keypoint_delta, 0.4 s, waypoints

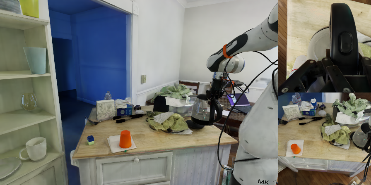R 493 272 904, -7 99 12, -93 -2 -36, 40. Camera 512, 0 23 97, 100 -2 0

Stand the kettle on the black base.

R496519548466499487542501515
